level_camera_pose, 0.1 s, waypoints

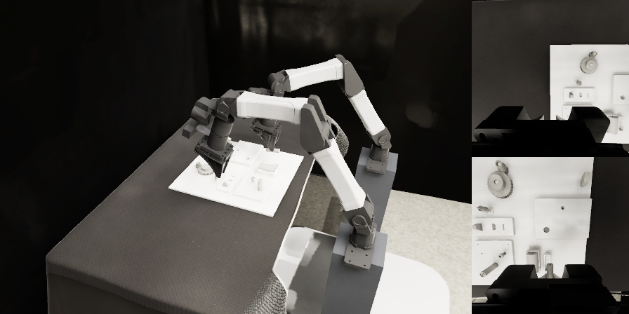R 137 732 1225, -18 98 7, 39 1 92, 12. L -46 693 1006, -28 95 13, 40 -1 92, 26. Camera 819, 0 53 85, 100 0 0
R534683556482598507539501592012 L489673502472595513540499592026

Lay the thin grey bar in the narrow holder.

R535690554486599506540500592001 L489673502472595514540499592027
